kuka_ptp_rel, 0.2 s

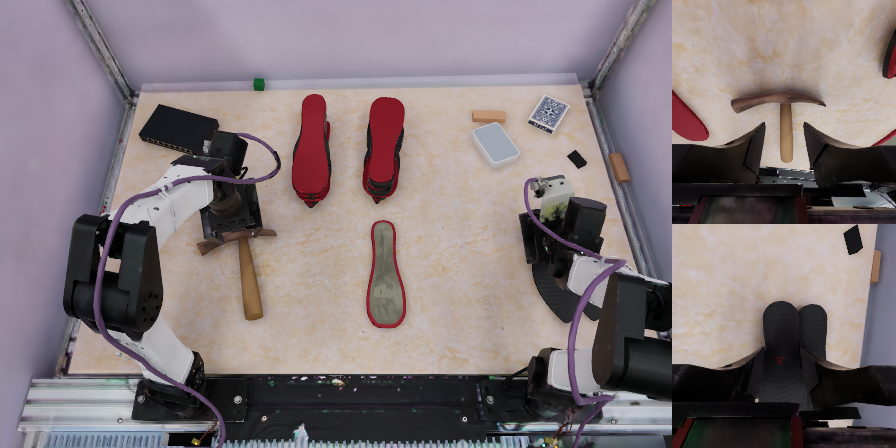R joints -13 78 23 13 -5 -21, 308 -373 29, 73 -7 -68, 10 -97 21, 58. L joints -13 96 64 -44 -7 -24, 311 246 65, 25 6 -97, 21 -98 -1, 61. Camera -165 15 956, 49 3 -87, 1 -100 -3

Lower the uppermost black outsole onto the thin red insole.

R: PTP_REL {A1 0.30, A2 -4.29, A3 3.01, A4 -7.53, A5 0.24, A6 0.23}
R: GRIP(29.8)
L: GRIP(60.0)
